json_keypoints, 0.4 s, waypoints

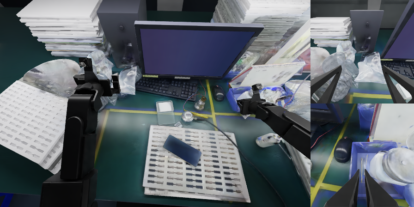R 544 -412 47, 72 8 -69, 10 -99 0, 13. L 556 223 238, 94 -3 -33, -3 -100 0, 99. Base. Camera 219 24 606, 50 0 -87, -1 -100 -1
{"right": {"points": [457.6, -421.1, 130.2, 541.8, -395.7, 47.0, 545.2, -428.2, 46.9]}, "left": {"points": [443.0, 226.6, 278.3, 554.1, 163.2, 238.3, 558.2, 282.4, 238.7]}, "base": [0.0, 0.0, 0.000]}

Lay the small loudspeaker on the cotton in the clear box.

{"right": {"points": [418.9, -421.4, 171.5, 501.8, -395.5, 87.1, 505.2, -427.8, 86.8]}, "left": {"points": [443.1, 225.6, 278.9, 554.4, 162.9, 238.4, 558.0, 282.1, 239.2]}, "base": [0.0, 0.0, 0.001]}
